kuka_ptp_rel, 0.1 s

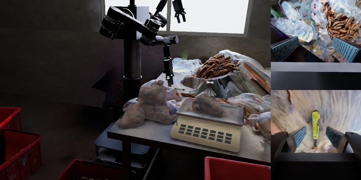R joints -28 99 -68 53 83 -98, 371 9 32, 17 -2 -98, 5 100 -1, 56. L joints -55 -3 -110 78 -125 119, 352 497 475, 32 1 -95, 62 -76 20, 84. Torso joints 297. Base. Camera 709 -1779 641, -32 88 -34, 94 34 0

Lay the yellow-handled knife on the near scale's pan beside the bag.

R: PTP_REL {A1 -0.50, A2 0.04, A3 0.18, A4 -0.50, A5 -0.19, A6 -0.03}
R: GRIP(51.8)
